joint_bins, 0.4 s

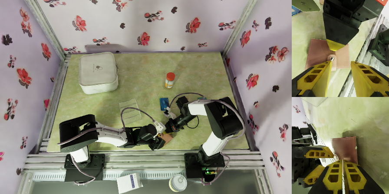R joints 20 97 36 -35 -50 -6, 148 -114 29, -33 70 -64, 25 -59 -77, 0. L joints -76 98 38 16 0 -28, 108 -83 41, 20 -69 -70, -77 -55 33, 42. Camera -170 0 972, 50 -1 -87, -1 -100 0

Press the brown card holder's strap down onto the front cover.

129 128 128 128 128 128 0 127 128 127 131 126 128 116
